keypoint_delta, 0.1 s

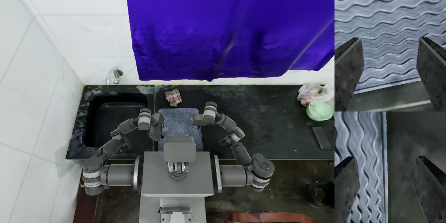R 231 1160 474, 0 100 0, 100 0 1, 39. L -34 1151 421, 29 95 -6, -19 -1 -98, 39. Camera 1208, -1 89 46, 100 1 0

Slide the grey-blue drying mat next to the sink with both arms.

R504486499504500499495500500 L499490494497501505496501496
